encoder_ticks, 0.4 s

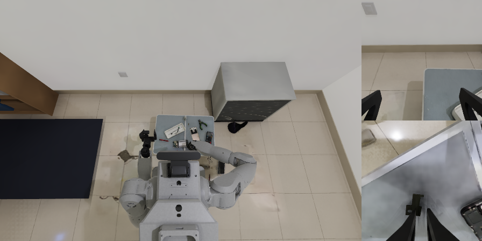R joints -29 -44 82 97 51 -4 62, 348 -133 17, 3 0 -100, 51 86 1, 13. L joints -30 3 3 -125 4 27 1, 447 249 283, 93 0 -37, 0 -100 0, 89. Camera 56 -3 1558, 36 -1 -93, 0 -100 1
1717,1545,2980,3155,2623,2000,2755,13,1705,2087,2081,622,2091,2354,2062,89

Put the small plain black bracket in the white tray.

1718,1549,2984,3147,2614,2002,2752,12,1705,2087,2081,622,2091,2354,2062,89
